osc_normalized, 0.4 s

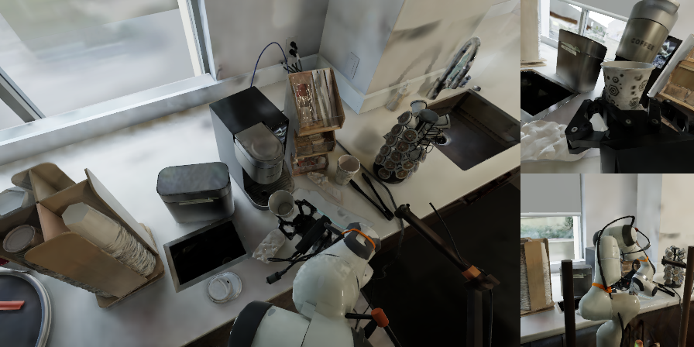R 540 -336 131, 96 26 -7, 27 -90 33, 73. Camera 197 -61 958, 51 -27 -82, -47 -89 0

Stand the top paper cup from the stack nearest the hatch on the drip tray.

[0.115, -0.004, -0.109, 0.313, 0.087, -0.024, -0.65]
